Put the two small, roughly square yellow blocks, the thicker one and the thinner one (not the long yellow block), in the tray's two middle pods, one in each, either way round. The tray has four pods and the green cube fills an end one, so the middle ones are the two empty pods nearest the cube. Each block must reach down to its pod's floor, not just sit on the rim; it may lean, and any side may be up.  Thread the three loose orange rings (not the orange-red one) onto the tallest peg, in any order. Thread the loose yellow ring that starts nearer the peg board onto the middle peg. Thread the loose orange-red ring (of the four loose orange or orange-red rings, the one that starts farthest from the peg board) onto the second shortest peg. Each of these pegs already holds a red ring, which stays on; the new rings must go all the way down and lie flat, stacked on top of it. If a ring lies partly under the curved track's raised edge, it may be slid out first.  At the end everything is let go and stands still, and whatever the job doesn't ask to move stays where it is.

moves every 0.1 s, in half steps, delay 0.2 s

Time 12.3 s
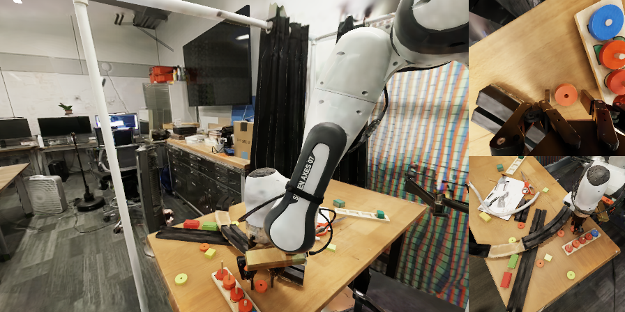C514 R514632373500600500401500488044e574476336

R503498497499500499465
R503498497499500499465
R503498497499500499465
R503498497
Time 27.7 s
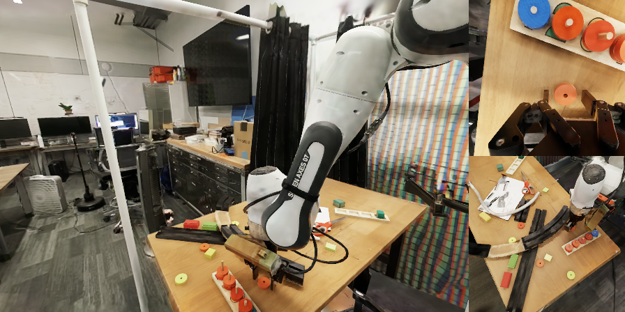C514 R516632376500600500422500562052e573476335

R501496499500500500460
R501496499499500499460
R503498497499500499465
R503498497499500499465
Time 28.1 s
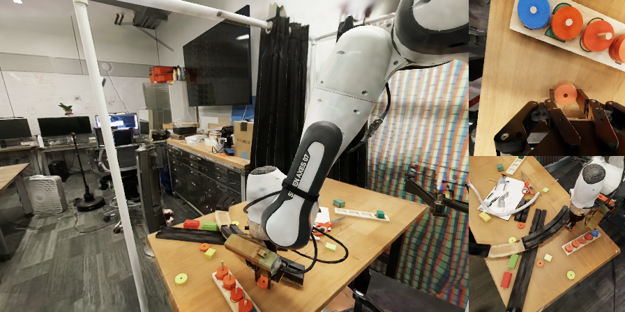C514 R516632376500600500422500562035e573476335

R501500499500500500465
hold
hold
hold
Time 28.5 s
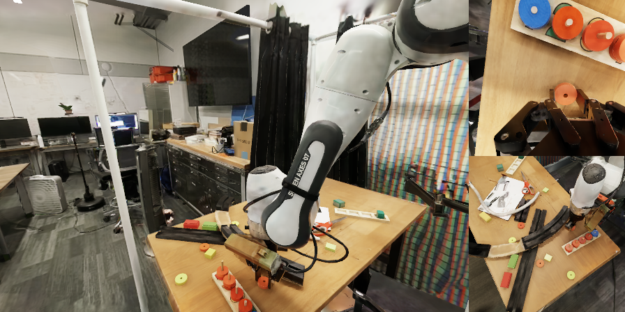C514 R516632376500600500422500562035e574476335

hold
R501472499
R501442499
R492398500
R480364500
R455376506499464501490
R434402510499428501490
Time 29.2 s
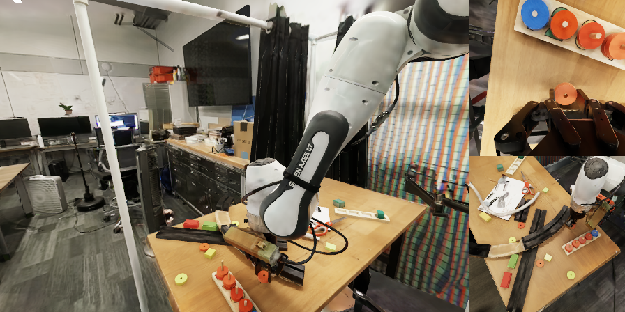C514 R516624376501600500422501563035e578473331

R417448513496396501490
R408484515494376500490
R398508520494368500490
R388522524496364499490
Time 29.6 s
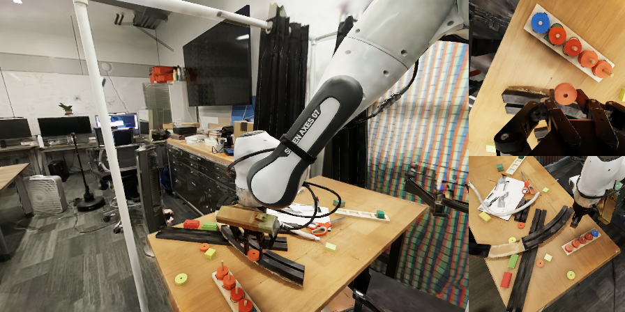C514 R508608377501600502405500532035e584470325

R392536525494380497490
R401544528494394497490
R426550528497430497490
R449554525497460497490
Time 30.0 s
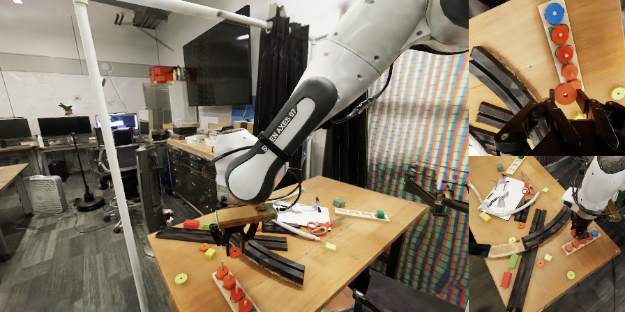C514 R494608378500600501405500470035e577473329

R469544523499480499490
R479530518497488500490
R483520514499490501490
R486514514499492501490
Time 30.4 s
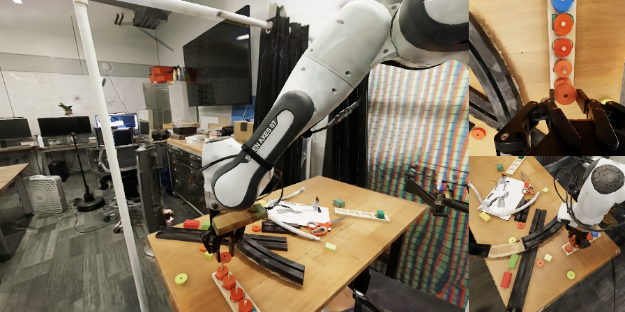C514 R488613380501600500413501451035e571477334

R487512513499492501490
R487514513499494501490
R490514513
R493512510
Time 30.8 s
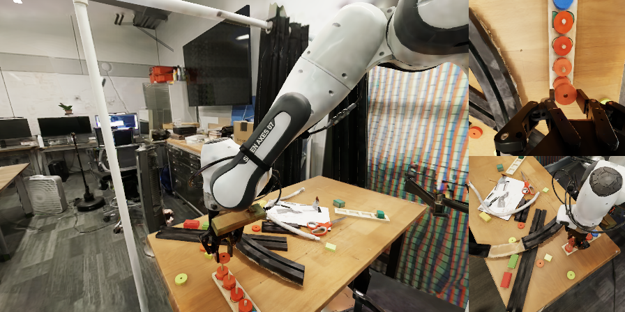C514 R487613381501600500414501449035e570477335

R494508506
R496502501
hold
R499496499
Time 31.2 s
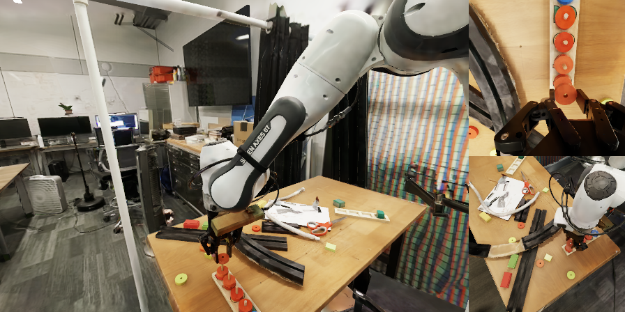C514 R486615382501600499415501448035e569479337

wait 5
R504498499
R504498499
R504498499
R504500499
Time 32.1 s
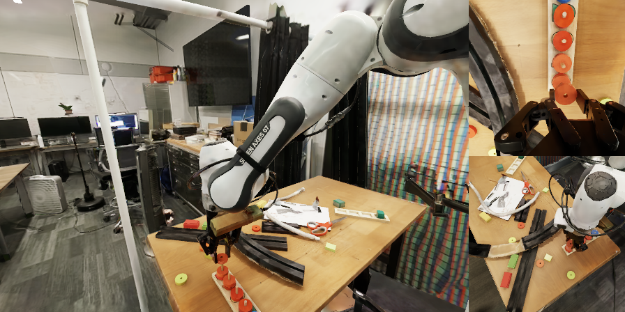C514 R485615382500600499415500447035e569479337

R501502499
R501504499
R503506497
R503506497
R503508497
R501508499
R501510499
R501510499
R501512499
R500514500
R500516500
R500528500
R499540501
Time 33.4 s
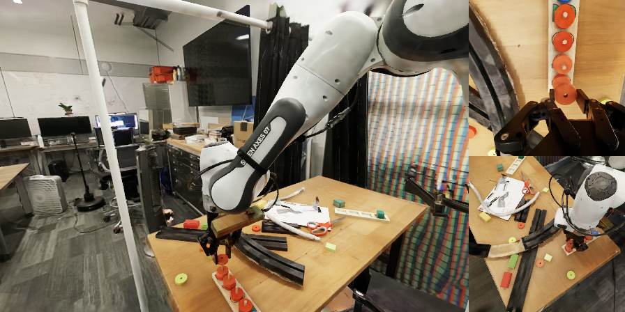C514 R486616382500600500415500447035e569479337

R499548501
R499554501
R497544500
R496534501
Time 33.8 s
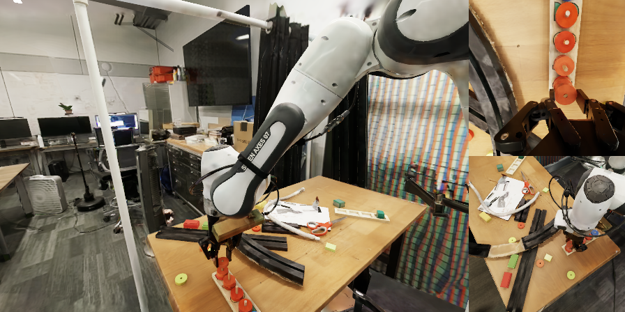C514 R486619382500600500415500447035e568480338

R496522501
R496514501
R494510500
R494510500
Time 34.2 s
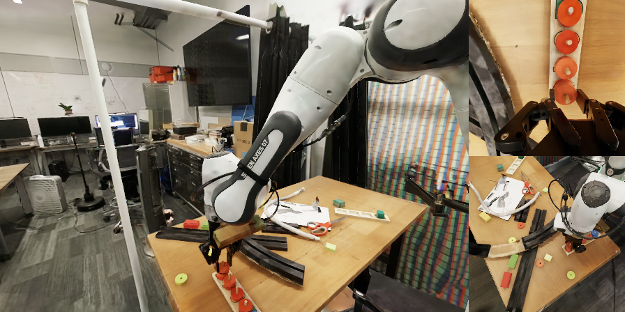C514 R486623382500600499416500446035e566481340

R494510500
R494510500
R494508500
R494506503
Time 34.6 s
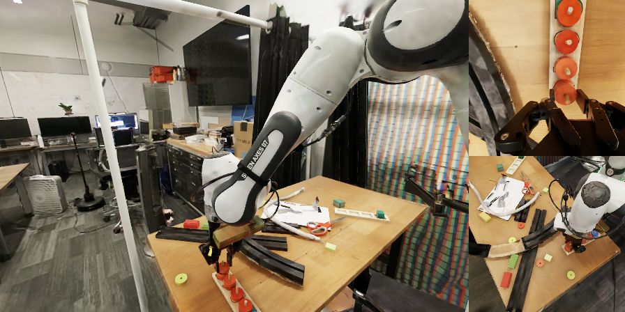C514 R486623382500600500415500447035e566482340

R494502503
R496502504
hold
hold
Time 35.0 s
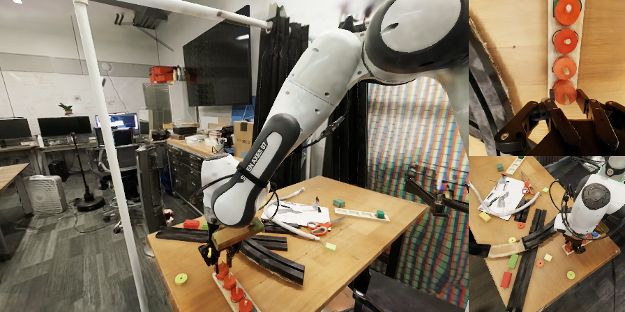C514 R486624382500600500415500448035e565482340

hold
hold
hold
R501500499500500500515
R501500499500500500515
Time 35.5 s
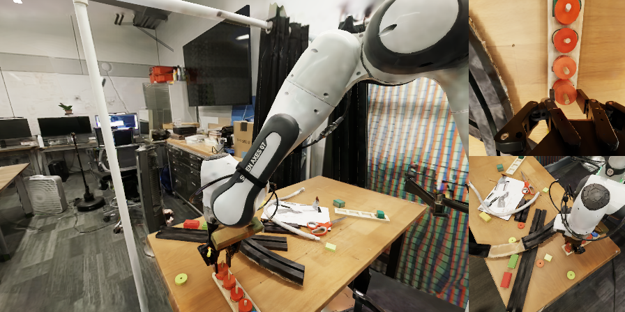C514 R485624382500600500415500448035e565482340

R501472501500500500515
R499442504500500500509
R483418531500510500500
R473402555499520499500
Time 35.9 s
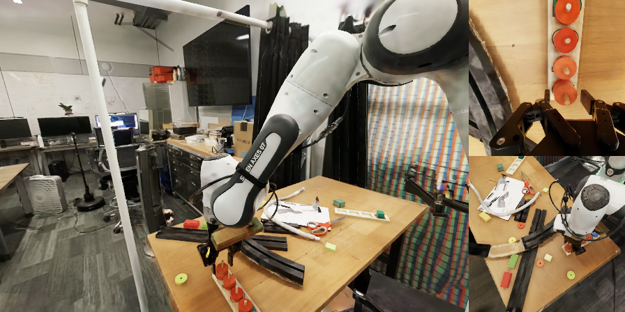C514 R485624382500600500415500448050e565482340

R455418593499550499500
R439444620497574500500
R428480634496586501500
R416508637494588500500
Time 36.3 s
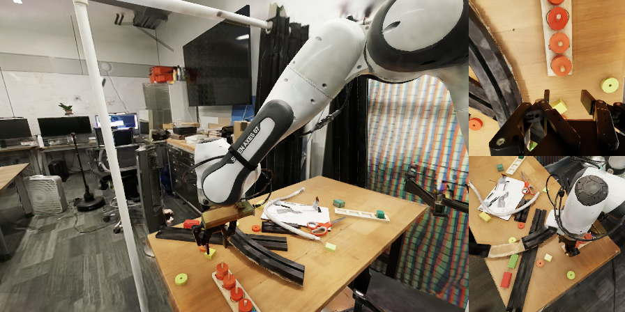C514 R480612393500600502408501461050e565483341

R423544607493564499500
R433566578493540499500
R452566539492522500500
R467552515493512501500
